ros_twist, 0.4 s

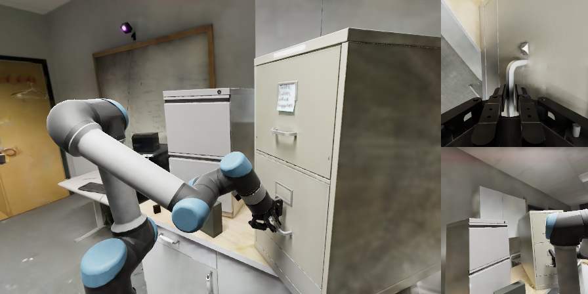R 371 -357 228, 48 -24 -84, 68 -50 53, 14. Camera -263 -572 650, 82 53 -23, 54 -84 -4

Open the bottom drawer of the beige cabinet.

twist: {linear: {x: -0.023, y: 0.017, z: 0.000}, angular: {x: 0.00, y: 0.00, z: 0.00}}
gripper: {position: 0.014}
